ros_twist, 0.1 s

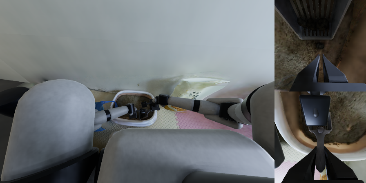R 426 -81 141, 4 10 -99, 99 11 5, 21. L 402 83 44, 2 -10 -99, -99 -10 -1, 9. Base. Camera 64 59 753, 69 -1 -72, 0 -100 1

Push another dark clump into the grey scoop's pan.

right_twist: {linear: {x: 0.020, y: -0.006, z: -0.027}, angular: {x: -0.08, y: -0.03, z: 0.06}}
right_gripper: {position: 0.000}
left_twist: {linear: {x: 0.007, y: 0.013, z: -0.022}, angular: {x: 0.01, y: -0.02, z: 0.09}}
left_gripper: {position: 0.008}
cmd_vel: {linear: {x: 0.000, y: 0.000}, angular: {z: 0.00}}
